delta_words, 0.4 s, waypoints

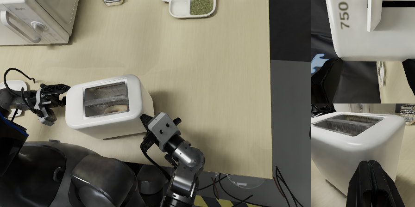R -147 564 144, -73 15 66, 68 14 72, 0. L -361 583 231, 100 0 6, 0 100 -3, 71. Camera 713, -19 94 30, 98 20 0

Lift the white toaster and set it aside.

R left 19 up 4 near 11 tipaway 2 ccw 4 tipleft 2 L right 6 up 4 near 3 tipnear 1 cw 2 tipright 3 open 2
